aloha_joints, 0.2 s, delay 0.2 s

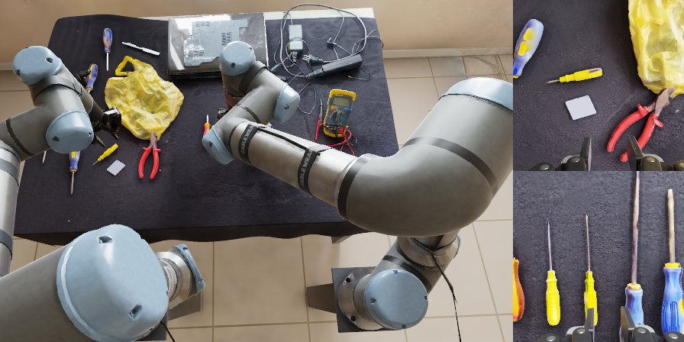R joints -44 -110 -105 -55 90 -313, 490 9 76, 0 0 -100, -3 -100 0, 28. L joints -63 -84 -122 -64 90 -6, 427 369 153, 0 0 -100, 53 -85 0, 36. Camera 23 -15 953, 35 -1 -94, -4 -100 0
[-1.104, -1.472, -2.126, -1.114, 1.573, -0.104, 0.41, -0.769, -1.920, -1.834, -0.961, 1.572, -5.460, 0.31]

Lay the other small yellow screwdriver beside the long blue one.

[-1.104, -1.472, -2.126, -1.114, 1.573, -0.104, 0.41, -0.980, -1.639, -1.988, -1.086, 1.572, -5.465, 0.32]
